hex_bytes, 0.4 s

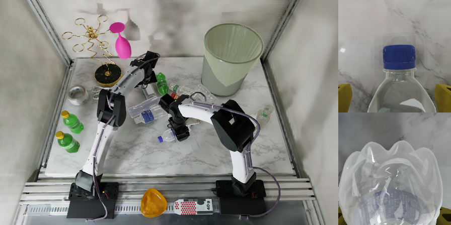R 38 928 427, 0 100 0, 42 0 -91, 56. L -143 915 724, -17 89 42, 93 1 36, 72. Camera 951, 0 87 50, 100 1 0

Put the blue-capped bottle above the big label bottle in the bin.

800800800800800800D517FC8017FD8008008003A5
